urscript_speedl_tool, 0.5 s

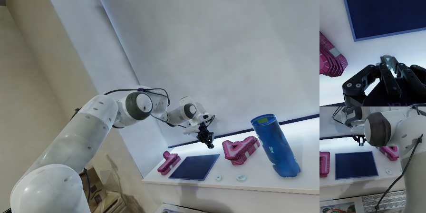R 160 389 926, 2 100 -3, -57 4 82, 19. Camera 421, -1 2 100, 89 45 0

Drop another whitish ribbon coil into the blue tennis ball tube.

speedl(in_tool([0.000, -0.002, -0.070, 0.00, 0.00, 0.00]), a=5)
rq_move(254)
